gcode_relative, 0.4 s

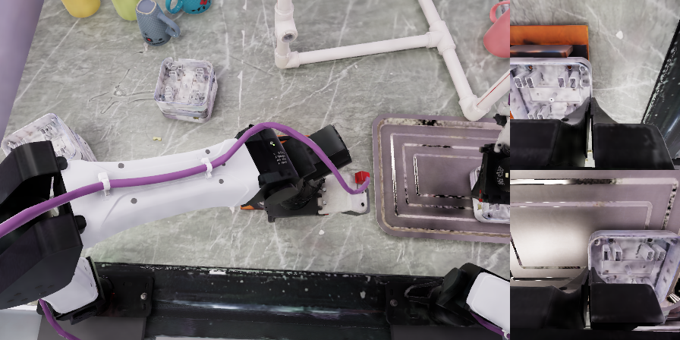R 206 -395 27, 38 -3 -92, -5 -100 1, 2. L 161 -30 62, 3 -31 -95, -100 -1 -3, 2. Camera -2 7 706, 34 3 -94, 3 -100 -2

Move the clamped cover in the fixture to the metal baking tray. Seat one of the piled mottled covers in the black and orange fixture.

T1 G91 G1 X0.1 Y-0.1 Z5.7 A0.0 B-0.1 C0.5 S30.2
T2 G91 G1 X0.1 Y-1.0 Z-7.9 A-1.5 B0.3 C0.0 S0.0
